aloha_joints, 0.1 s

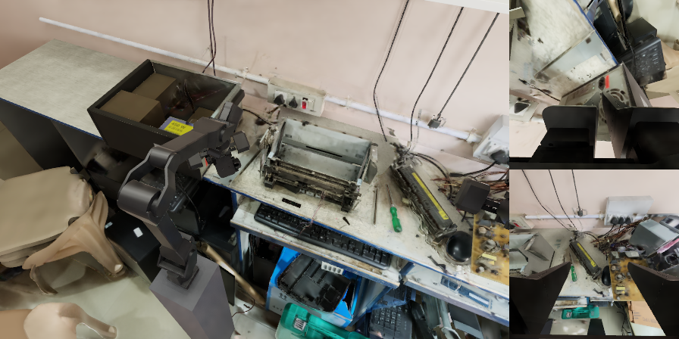R joints -1 69 73 -44 -1 1, 349 -313 297, 77 0 -63, -1 -100 -2, 86. L joints 2 85 60 -41 -21 138, 336 385 129, 37 37 -85, -75 66 -4, 3. Camera -191 -3 844, 57 27 -78, 43 -90 -1
[0.041, 1.482, 1.044, -0.711, -0.361, 2.401, 0.03, -0.014, 1.202, 1.281, -0.766, -0.015, 0.009, 1.00]

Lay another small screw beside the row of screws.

[0.054, 1.356, 0.932, -0.617, -0.319, 2.579, 0.00, -0.014, 1.202, 1.281, -0.766, -0.015, 0.009, 1.00]
